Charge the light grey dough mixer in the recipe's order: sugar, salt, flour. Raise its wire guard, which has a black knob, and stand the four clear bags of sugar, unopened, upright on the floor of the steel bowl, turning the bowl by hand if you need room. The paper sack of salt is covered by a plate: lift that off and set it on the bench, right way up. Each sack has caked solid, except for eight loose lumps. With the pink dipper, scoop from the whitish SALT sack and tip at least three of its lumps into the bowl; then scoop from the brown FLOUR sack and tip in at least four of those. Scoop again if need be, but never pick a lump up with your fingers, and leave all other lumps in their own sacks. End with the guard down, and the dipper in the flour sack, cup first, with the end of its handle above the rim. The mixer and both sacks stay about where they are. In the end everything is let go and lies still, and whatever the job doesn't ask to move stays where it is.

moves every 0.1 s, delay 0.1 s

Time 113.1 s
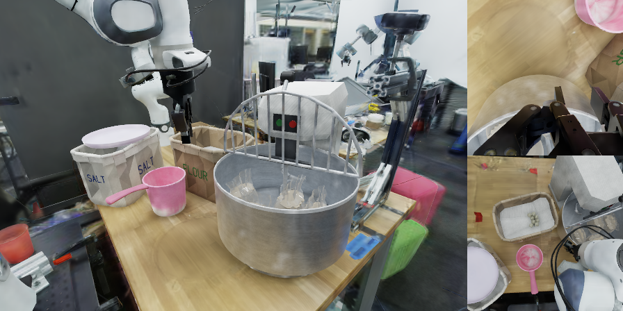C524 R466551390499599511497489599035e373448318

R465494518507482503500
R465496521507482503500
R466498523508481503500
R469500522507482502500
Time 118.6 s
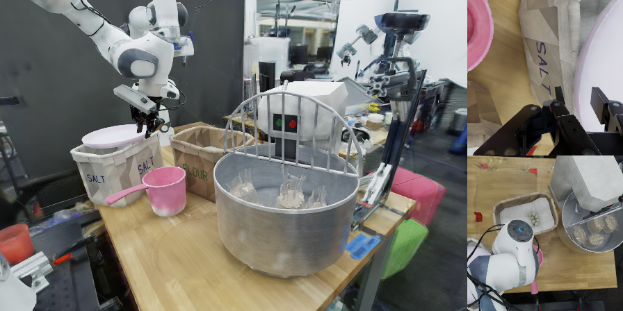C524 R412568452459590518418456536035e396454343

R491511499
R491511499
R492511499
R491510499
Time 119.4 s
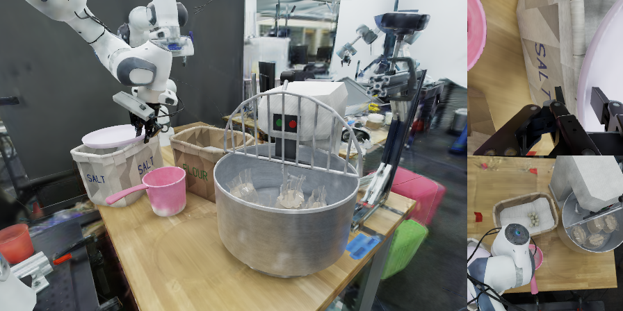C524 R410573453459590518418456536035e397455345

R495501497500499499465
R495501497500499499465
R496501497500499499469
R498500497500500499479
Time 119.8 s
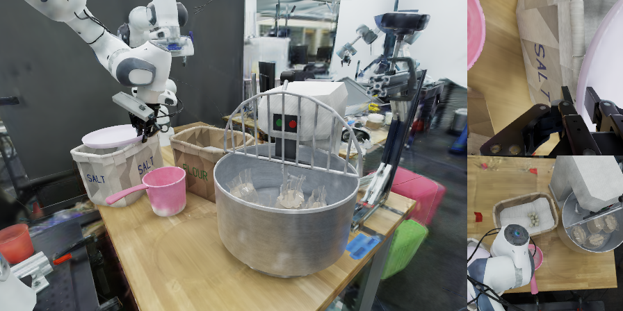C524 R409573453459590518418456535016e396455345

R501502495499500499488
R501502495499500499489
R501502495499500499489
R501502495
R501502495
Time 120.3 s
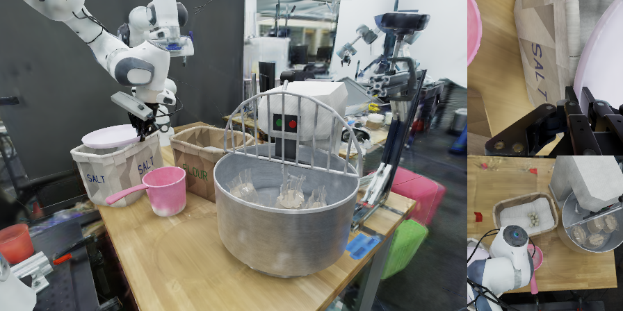C524 R408572453460590518417456535011e396455345

R501502496
R501502496
R501502497
R501502497
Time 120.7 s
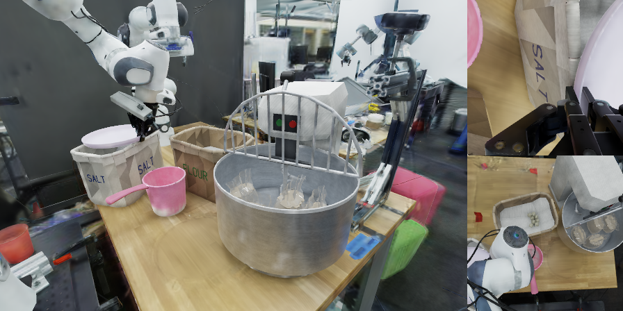C524 R408572453460590518417456535010e395454344

R501502498
R501502498
R501502498
R501502498
R501502498
R501502498
R501502498
R501502498
R501502498
R501502498
R501502498
R501499498
R500497499
R500487499
R500477499
R500466500
R500457502499500500492
R498462504500501500494
R498469506500501501494
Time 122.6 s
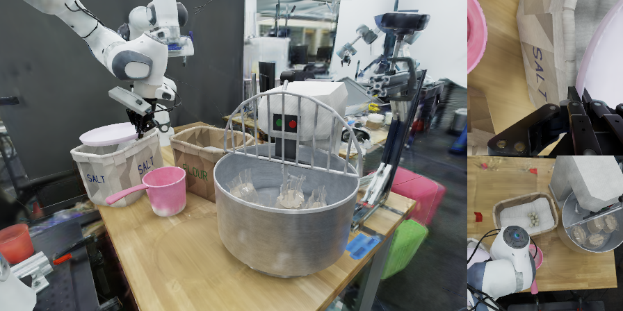C524 R409567451461590517417457535006e394453342

R498478507500501501494
R499485507
R499487508
R499487508
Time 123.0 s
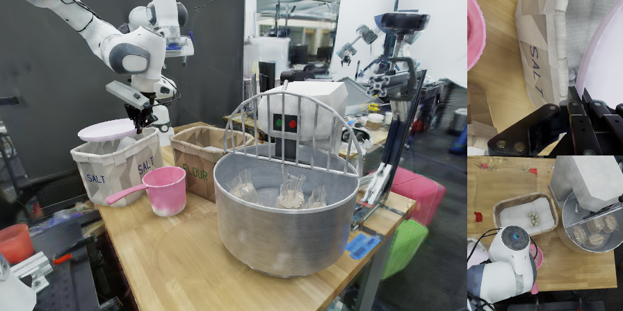C524 R409564451461591517416458535006e392452340

R499487508
R500490507
R500494505
R500498502
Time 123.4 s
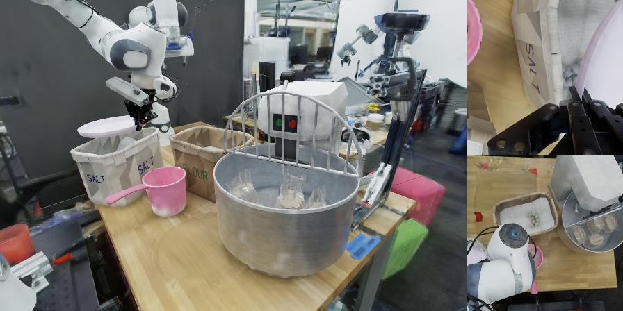C524 R408561452461590517417457536006e392452340

hold
R500502500
R500502500
R500502501
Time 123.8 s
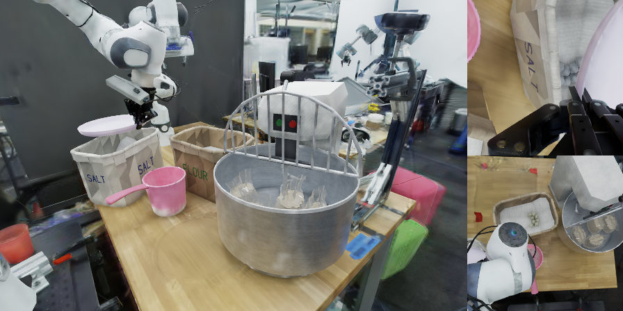C524 R408560452460590517417457536006e392452340

R500502501
R500502501
R500502501
hold
hold
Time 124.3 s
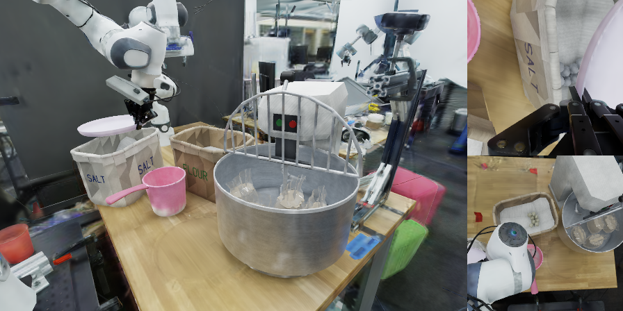C524 R408561452460590517417457536006e392452340

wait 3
R506499487500502500494
R512498474500504500494
R517497460500506500494
R513496461501506500494
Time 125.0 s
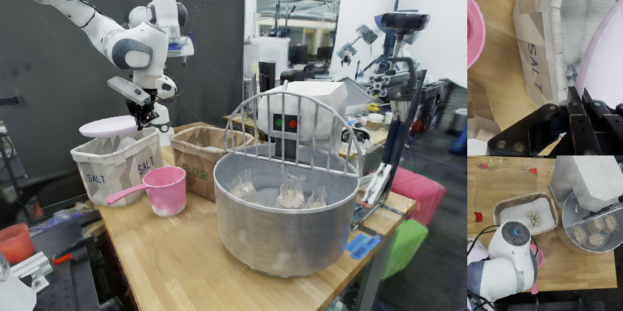C524 R411561450461590517418457538006e392452339

R511494456502506500494
R509492453502506501494
R510492448503506501494
R507493456503505501494
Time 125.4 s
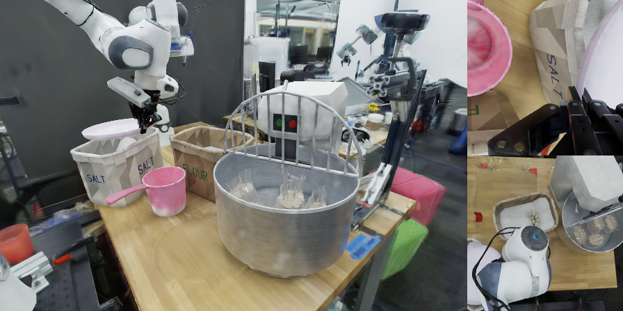C524 R417561440463591518420458544006e389450333

R507492456503505501494
R507493454503506501494
R509493450504507502494
R506493459504505502494
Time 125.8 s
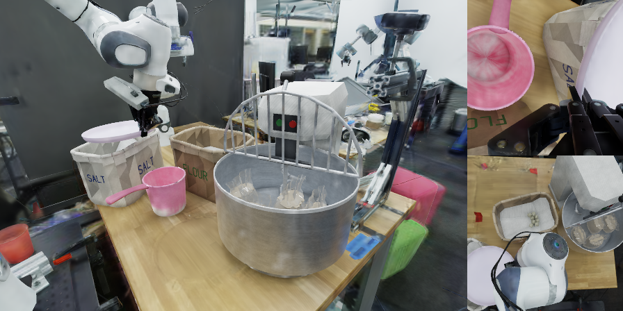C524 R422561429464591520423459549006e384448327

R507493458504505501494
R507492457504506501494
R509493453504506501494
R505493461504505501494
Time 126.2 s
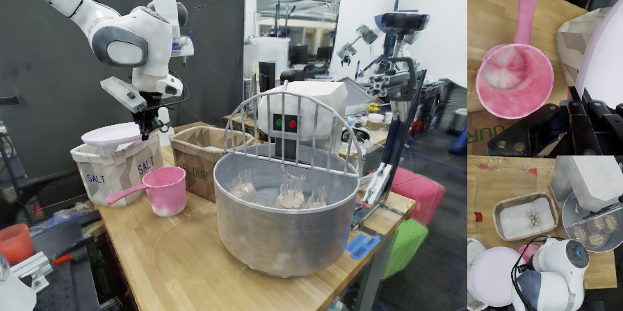C524 R427560418466591522427459554006e379448321

R506493459505505501494
R506493458505505501494
R509494453504506501494
R505494461504505501494
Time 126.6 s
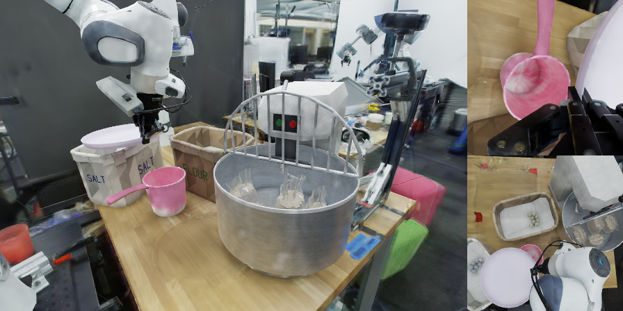C524 R431559407467591525431458559006e374448316

R506495460504505501494
R507495458503505500494
R510496453503505500494
R507496460503503499494
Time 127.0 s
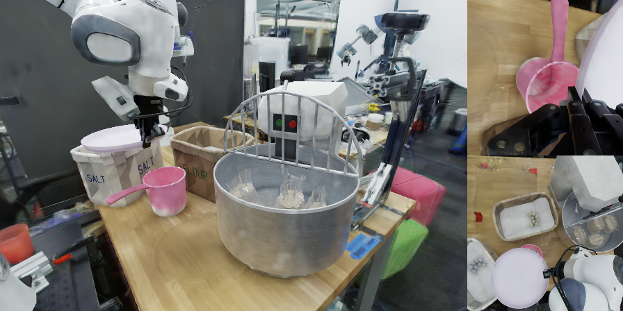C524 R436558396468590528436457563006e370448311

R507496459503504499494
R507497458503504499494
R509497454503505500494
R505497462503503500494
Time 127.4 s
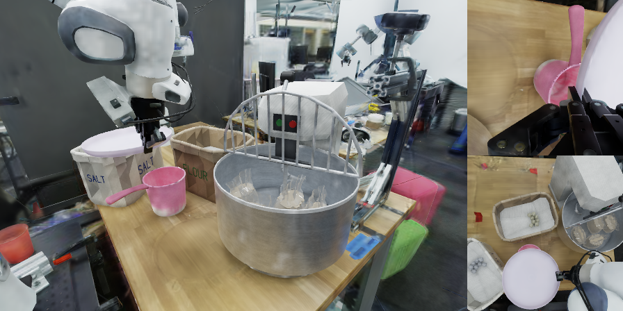C524 R441557385470590530440457567006e366449308

R506498462503504500494
R507499460503504500494
R509500456503505500494
R506500464504503499494
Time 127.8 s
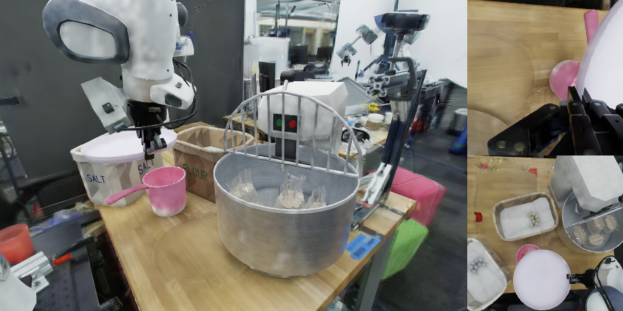C524 R446557373472590532444457571006e364449306

R506503465504503499494
R506507464503504499494
R508510459503505500494
R505509468503504500494
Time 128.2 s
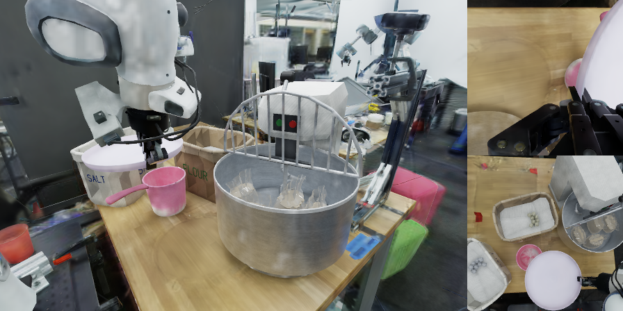C524 R450558362474590534449457574006e363450306

R505516470503504499494
R505524472503504499494
R508532470503505499494
R507529476503504499494
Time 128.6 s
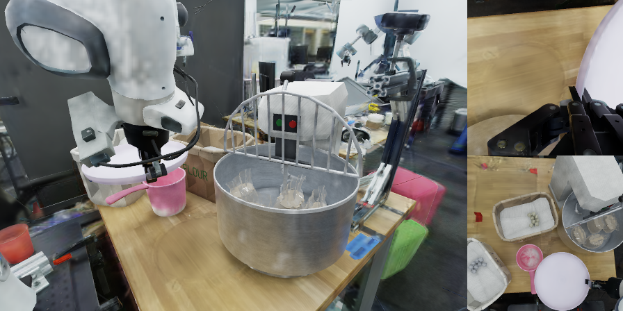C524 R453562353476590537454456577006e364450306

R507533478502504499494
R507537481502503498494
R507543480502504498494
R504536485503503499494
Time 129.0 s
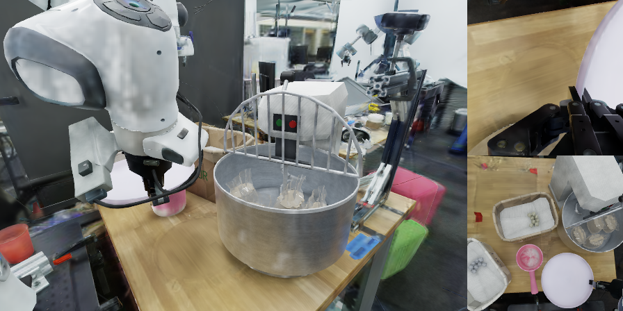C524 R456571345478590538459456580006e369448307

R503539489503502499494
R503541493504501499494
R502547494504501498494
R501539496504501498494
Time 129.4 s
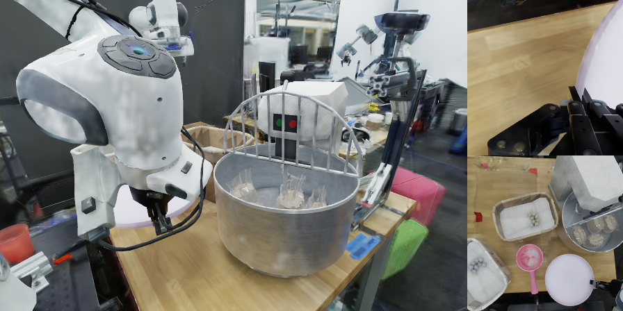C524 R457582341478590538460456581006e378448309

R500542497503500499494
R501544498503500498494
R501548498503500498494
R501540498
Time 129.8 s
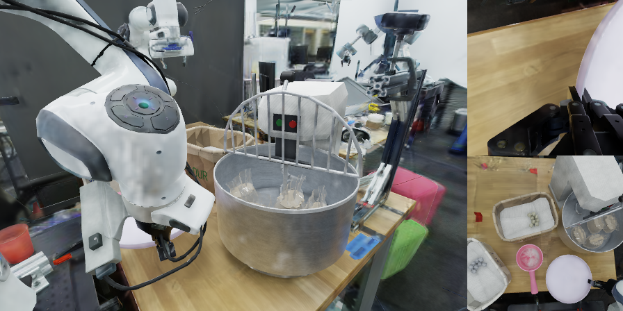C524 R458593339478589539461455580006e390448313

R504542500
R508543504
R511548507
R509540505
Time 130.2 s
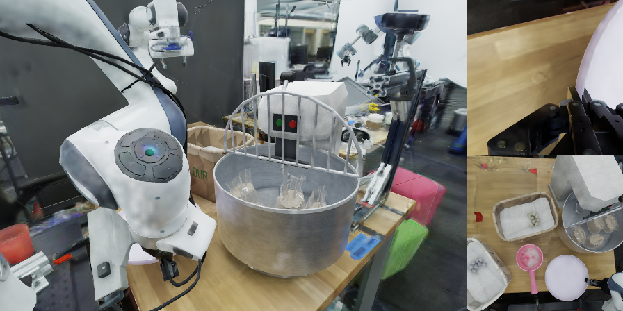C524 R458604340478589541461454580006e402451318

R511540504
R513536504
R514533504
R513529503
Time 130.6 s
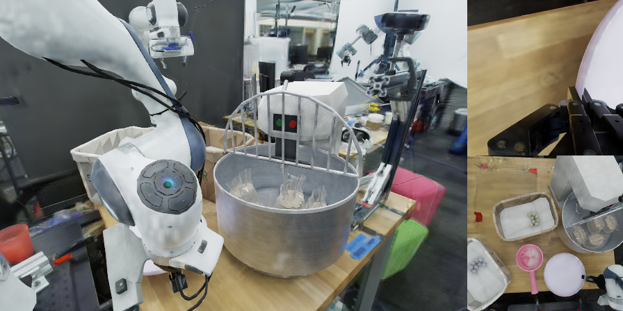C524 R460615342478588541461453579006e415456324

R511525501
R509521500
R508517499499501497494
R507514497499501497494
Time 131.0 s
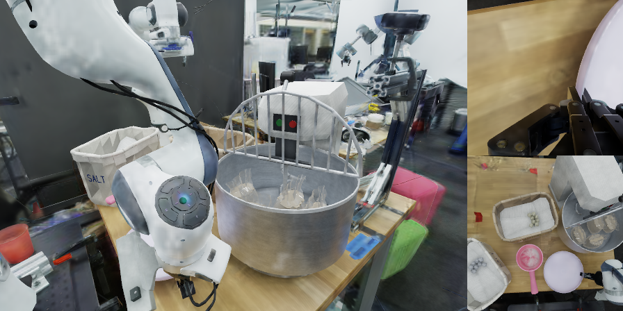C524 R462621343477588541461453579006e422460328

R506513496500501497494
R505512496500501497494
R505512495500501497494
R504510495500501497494
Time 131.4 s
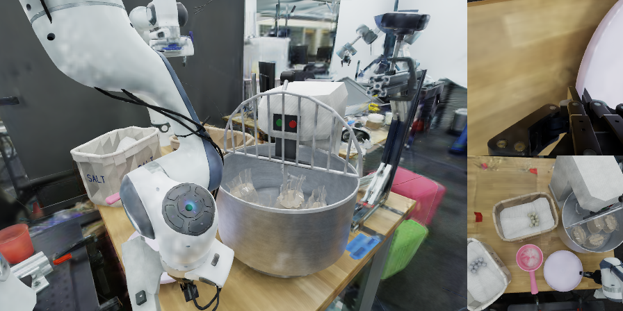C524 R463625344477588541461453579006e426463329

R504507495500501497494
R503504495500501496494
R503503495500501496494
R502502495500501496494
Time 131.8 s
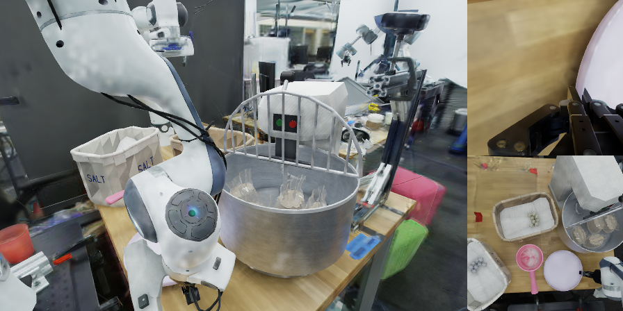C524 R463626344476588541461453579006e427464330

R502501495500501497494
R500501495
R499500496
R498500498
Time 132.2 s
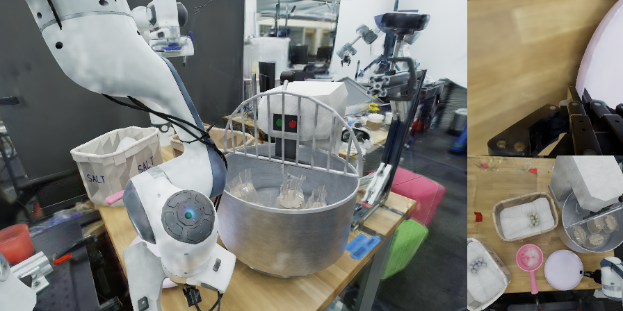C524 R465627343479589541461454580006e428464330

R497499499
R497499500
R498499500
hold
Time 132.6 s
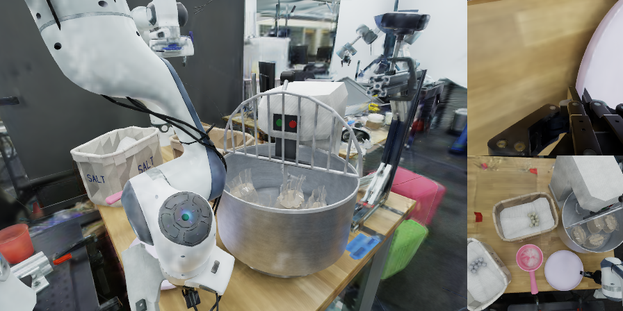C524 R464627342479589541461454580006e428464330

R500498501
R500498501
R500498501
R500498501
R500498501
R500498501
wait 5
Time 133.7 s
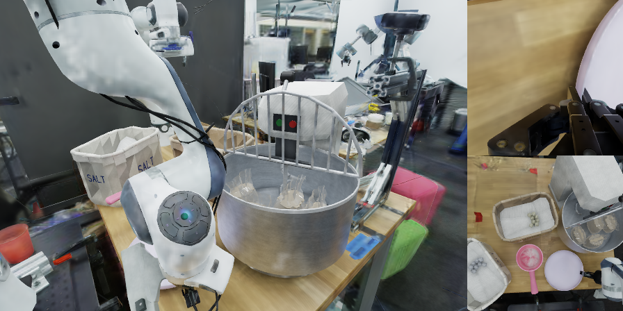C524 R464627342479589541461454580006e427464330

hold
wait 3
R500500500499500500514
R500500500499500500514
R500500500500500500514
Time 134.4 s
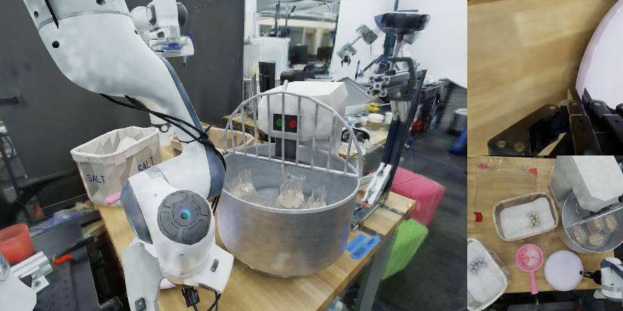C524 R464627343479589541460454580007e427464330

R500500499500500500511
hold
R500502498
R500501499
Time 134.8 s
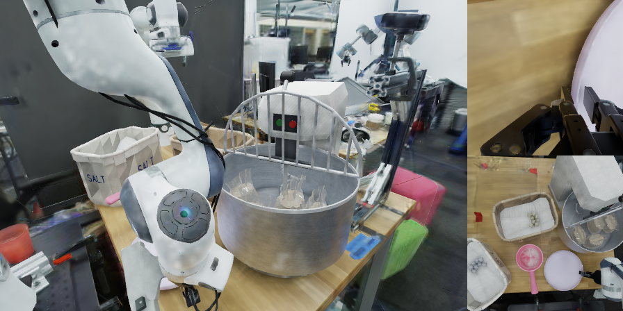C524 R464626343480589541460454580020e427464329

R501501499
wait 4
R503490494
R506478489
R506465491495499499532
R505455498491498498532
R499455509487498497528
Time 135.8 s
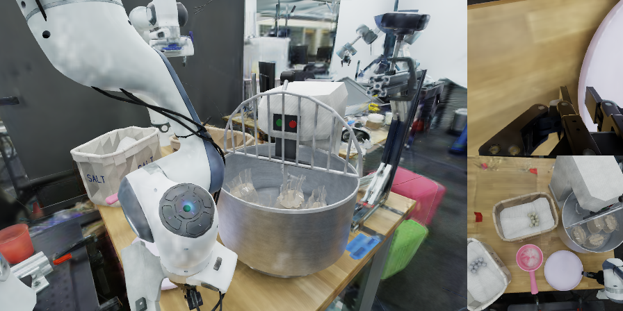C524 R466623339480591537460458581028e424462328

R494460517485497496519
R491467519485497496509
R490472517485497496500
R491475513485498497500
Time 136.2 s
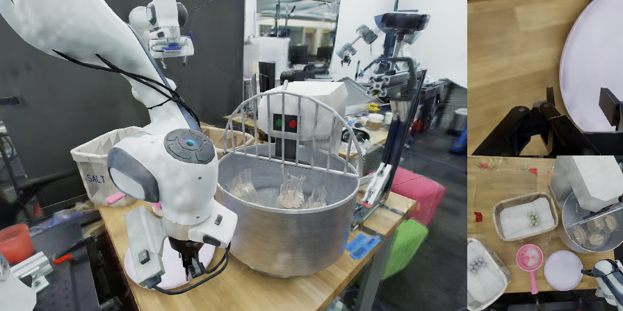C524 R467612343482596523456471585052e412455327

R493476511486498497500
R494476511486498496500
R494476511486498496500
R494476512485498496500
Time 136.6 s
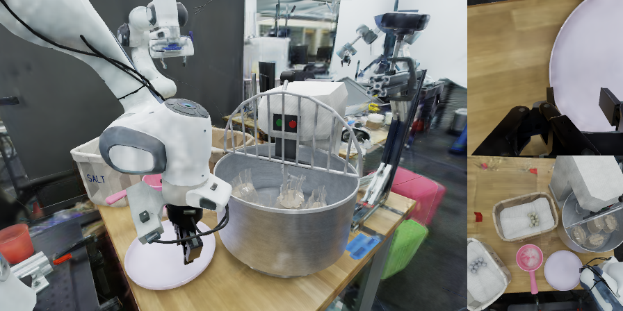C524 R466606347485599507453486587052e404452325

R493476513485498496500
R491471516481497496500
R491467519478496496500
R491463522476495495500
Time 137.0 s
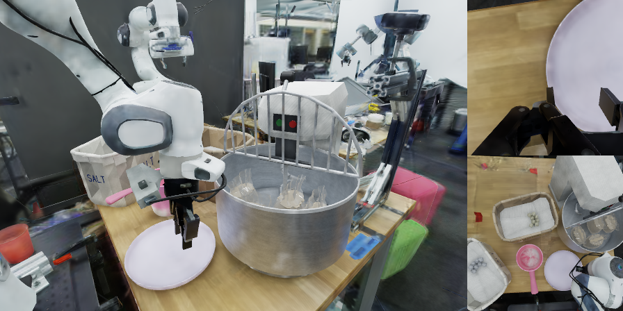C524 R465600351490599490450503587052e398450324

R492462523475494493500
R489464523475492492500
R487466523475490490500
R483469524476488489500
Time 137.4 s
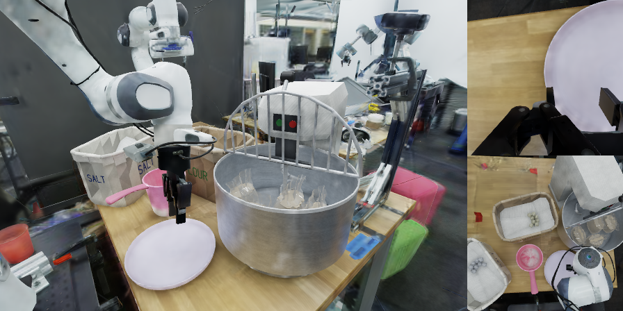C524 R461591359497595468445526579052e393449324

R480471525477486488500
R476474525479484488500
R474476525481483487500
R471480525483482487500
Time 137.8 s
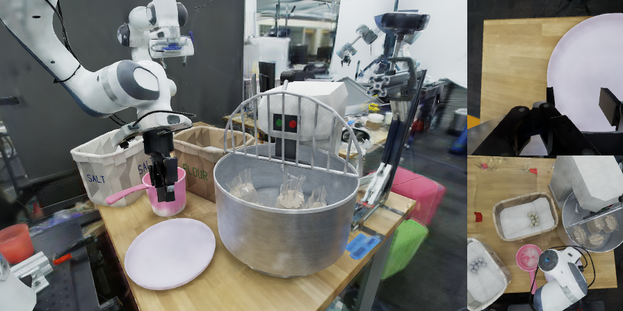C524 R453584367513586450438547563052e390449327

R470482525484481486500
R480486518488486490500
R479489518490485490500
R477491519490483490500
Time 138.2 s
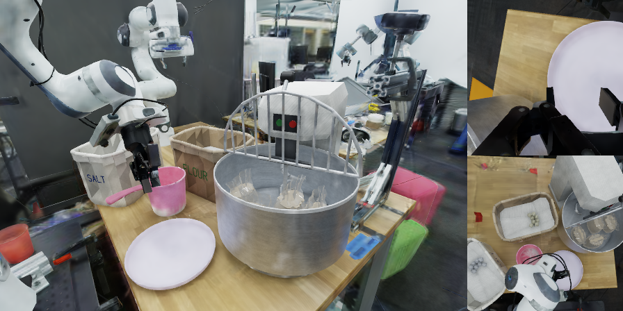C524 R443580375532577444434560545052e386449330

R482493515492486491500
R475495516492485490500
R471495517492483490500
R477496514493485491500
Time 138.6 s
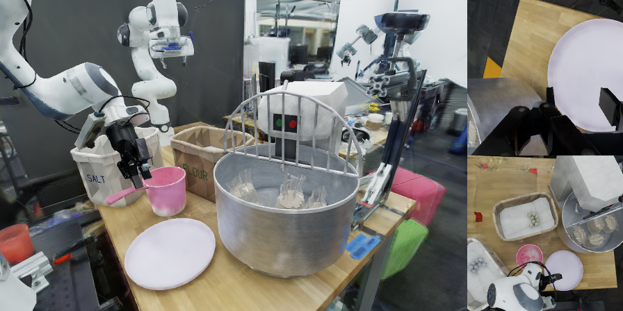C524 R436578380546570446433568532052e383449331

R473497516493483491500
R471498518493482490500
R476498514494485491500
R472499516495483491500
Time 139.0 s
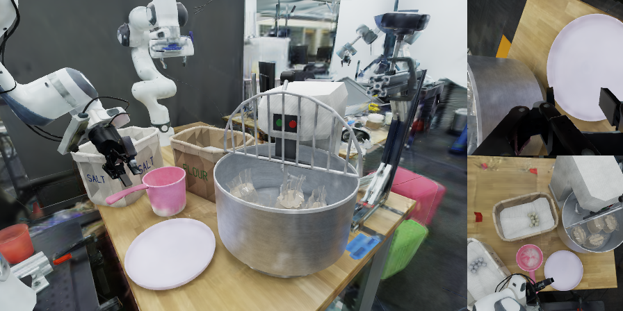C524 R426578385559564451434573517052e381449334

R470500518495481490500
R476500515496484491500
R472500517496483490500
R469501519496481490500
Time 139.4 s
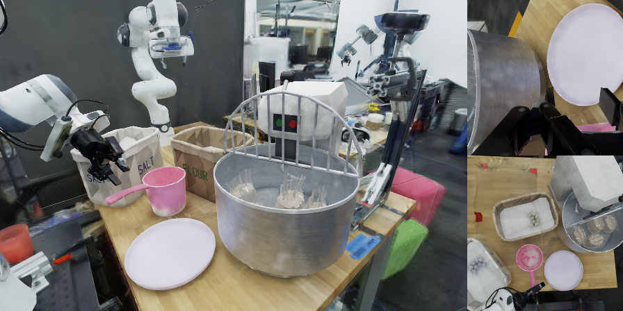C524 R417579390571559461438578504052e378450336

R476500516496484492500
R472501518496482491500
R469502521497480490500
R465503524497477488500
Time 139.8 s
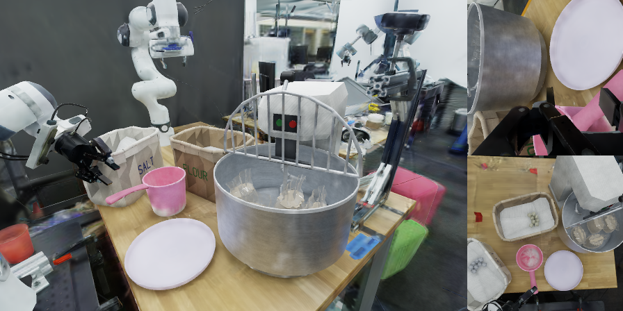C524 R409580394580553473443582492052e376451340

R461505525498476488500
R461507525498475488500
R463508525499475488500
R469511522501475488500
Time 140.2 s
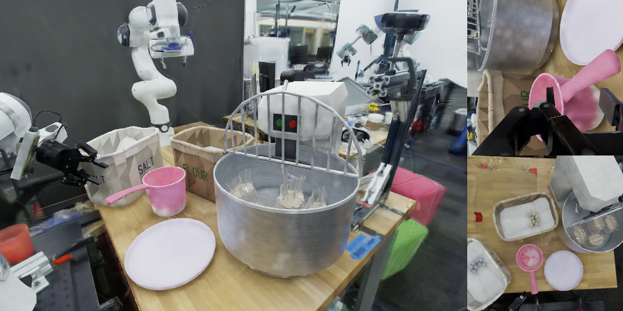C524 R398581400589544494456587478052e373453345

R473513520502475488500
R490520508506476489500
R505525498509478491500
R510521494508484493500
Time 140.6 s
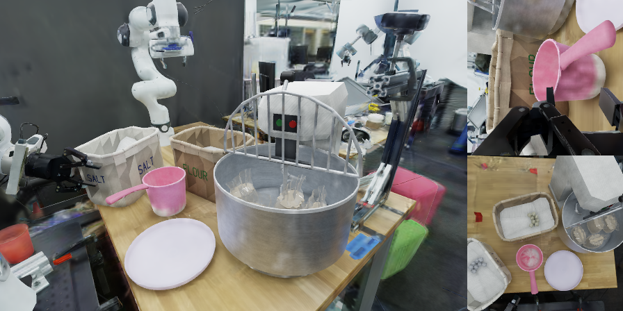C524 R391585405592535518471591472052e370456352

R515517491507488495500
R515512493507491496500
R515510495507492497500
R513508495506493497500
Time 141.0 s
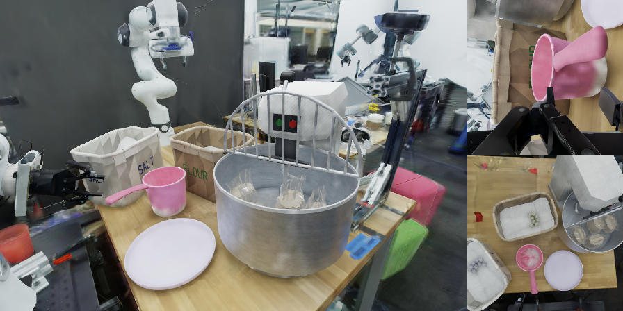C524 R396591401590530530477594475052e370459356

R511507497505494497500
R508506498504495497500
R506505499504495498500
R505505500504496498500
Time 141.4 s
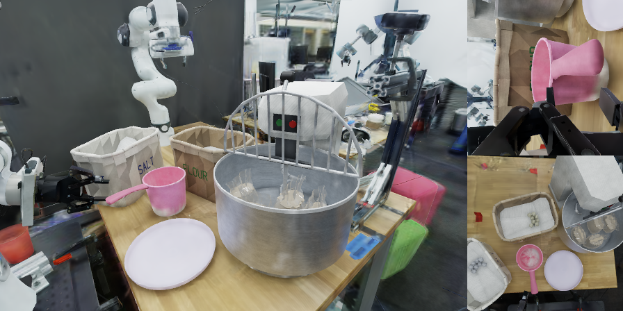C524 R400594399589528535479595478052e371460358

R506504500504496498500
R506504500504495498500
R504503501503496498500
R502502501502496498500
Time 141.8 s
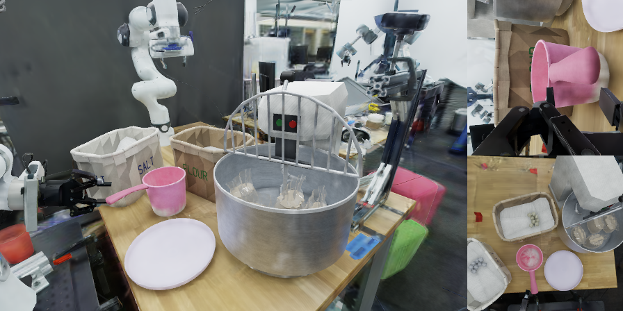C524 R402595398589527538479596481052e371461360

R500500503501497498500
R499499504501497498500
R499499504501498498500
R498499504501498498500
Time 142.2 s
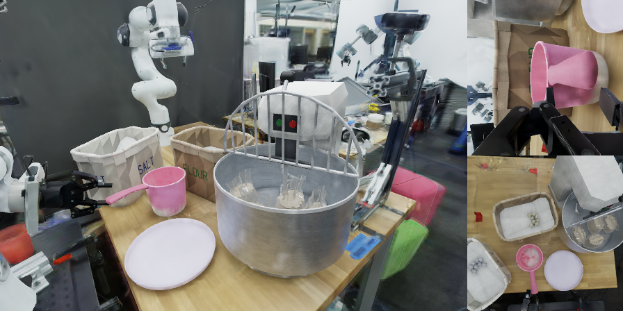C524 R403596397588527539479596481052e371462361

R499500503
R499501502
R499501502
hold
